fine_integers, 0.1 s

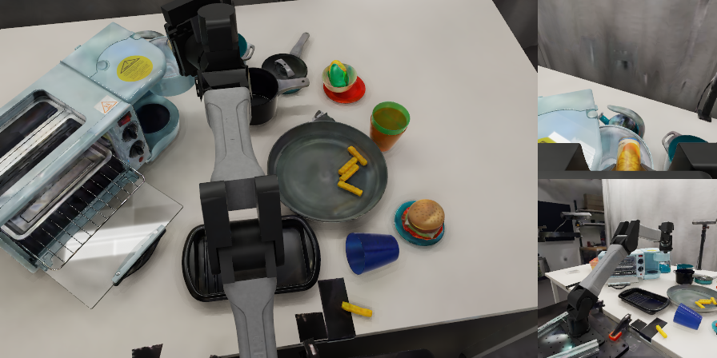R 685 80 204, 85 47 -25, 48 -87 0, 24. Camera 3 8 830, 51 -8 -86, -13 -99 1
68491,8042,20445,-21929,-5639,-17002,2367

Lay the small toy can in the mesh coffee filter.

68645,8174,20104,-21971,-5531,-16984,1721
